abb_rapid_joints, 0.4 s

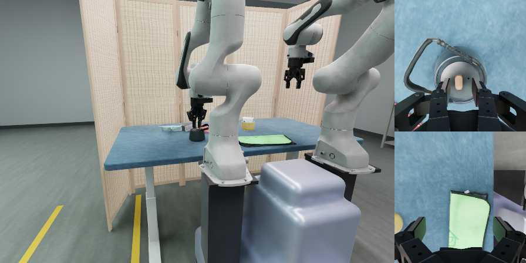R joints 0 -39 -1 -154 0 113 44, 328 -251 296, -2 1 -100, -100 -1 2, 85. L joints -8 -3 14 -159 3 155 106, 386 284 91, 0 1 -100, -53 85 1, 30. Camera -701 470 343, 95 -16 -26, -17 -99 0
T_ROB_R: MoveAbsJ [0.1,-39.5,-0.8,-153.8,-0.1,112.8,44.2], vmax, fine, tool0;
T_ROB_R: g_MoveTo 84.9;
T_ROB_L: MoveAbsJ [-8.1,-3.4,13.6,-158.5,3.1,155.2,105.7], vmax, fine, tool0;
T_ROB_L: g_MoveTo 29.7;

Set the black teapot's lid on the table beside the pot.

T_ROB_L: MoveAbsJ [-8.5,-1.8,13.7,-158.3,0.6,156.5,107.7], vmax, fine, tool0;
